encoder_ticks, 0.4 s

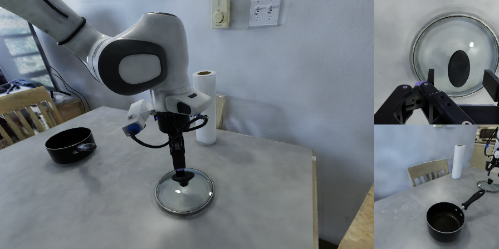R joints -13 31 -10 -108 7 138 25, 582 -242 105, -2 -1 -100, 80 59 -2, 65. Camera 271 -469 428, 75 46 -47, 49 -87 -7
1900,2400,1936,816,2128,3619,2335,65

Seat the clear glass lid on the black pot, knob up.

1888,2423,1941,839,2141,3627,2327,66
